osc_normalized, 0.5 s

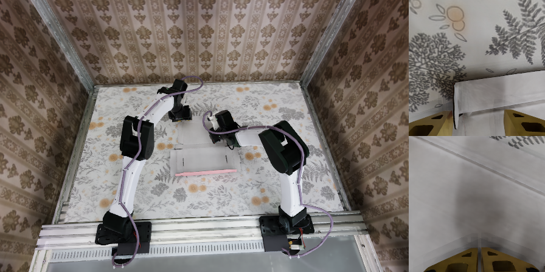R 436 -55 15, 58 33 -74, 49 -87 0, 0. L 505 83 24, 21 -20 -96, -3 -98 20, 32. Camera -146 25 935, 52 -3 -86, -5 -100 1

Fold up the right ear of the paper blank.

[0.000, 0.000, 0.000, 0.000, 0.000, 0.000, 1.00, -0.011, -0.023, -0.002, 0.000, 0.000, 0.000, 0.31]
